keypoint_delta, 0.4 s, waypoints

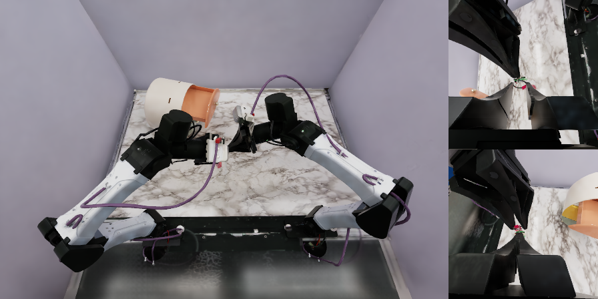R 16 552 319, -95 28 -12, -13 2 99, 2. L -12 557 306, 86 48 20, -1 40 -92, 29. Camera 852, 0 87 49, 100 0 0

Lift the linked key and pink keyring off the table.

R500500497499500506500500497 L500501503505485509496512488
